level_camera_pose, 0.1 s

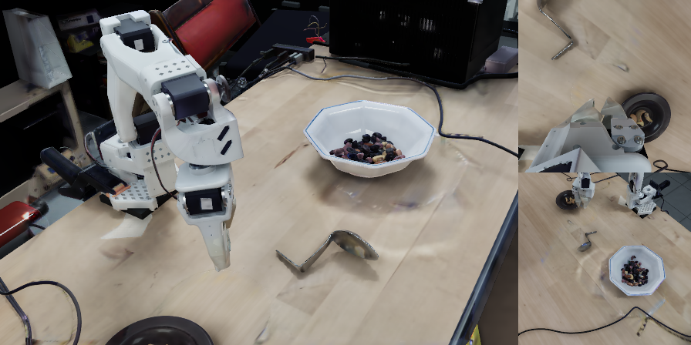R -61 357 384, 9 99 -13, -1 -13 -99, 17. Camera 430, -4 57 82, 100 7 0
R485589346509599487499487401017

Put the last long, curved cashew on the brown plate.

R496589360513598489509488401011
